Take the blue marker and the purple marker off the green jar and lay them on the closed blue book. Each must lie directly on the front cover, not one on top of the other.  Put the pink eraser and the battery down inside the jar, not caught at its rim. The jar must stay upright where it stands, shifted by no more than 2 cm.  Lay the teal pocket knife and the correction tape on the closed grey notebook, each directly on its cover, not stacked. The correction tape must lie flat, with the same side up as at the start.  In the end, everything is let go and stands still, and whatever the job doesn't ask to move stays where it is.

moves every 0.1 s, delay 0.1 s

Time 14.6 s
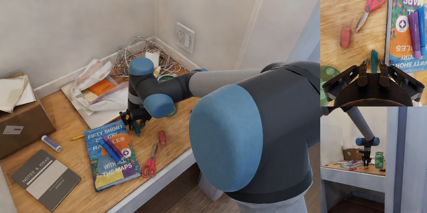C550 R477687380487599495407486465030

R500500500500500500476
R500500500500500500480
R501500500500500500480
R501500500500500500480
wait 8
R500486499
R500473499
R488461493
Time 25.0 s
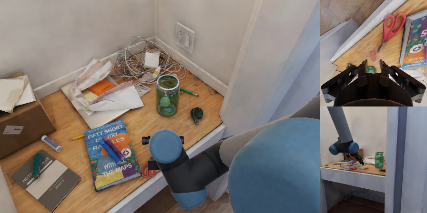C550 R502677359498582557400500497040

R501531521501493500500
R499527519501496500500
R499520516
R498515513
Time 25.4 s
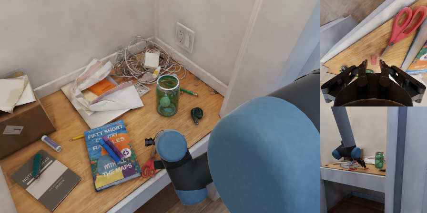C550 R503684364494582556401500489040

R499509510
R499505507
R499501505
R499500504
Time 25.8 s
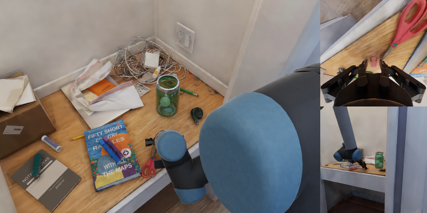C550 R503687366494582557401500489040

R499499503
R499498503
R499498502500500500460
R500499501500500500460
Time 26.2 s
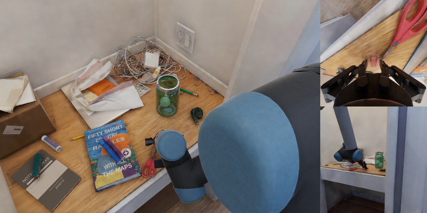C550 R503687366494582557401500489040

R500499500500500500460
hold
R500500499500500500471
R500500499500500500481
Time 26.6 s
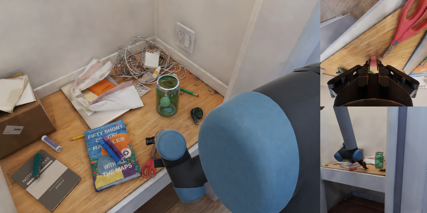C550 R503687367494582557401500489020

R500500499500500500481
R500500499500500500481
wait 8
R500484500
R500469501
R500444507495496498490
R499424513491493496490
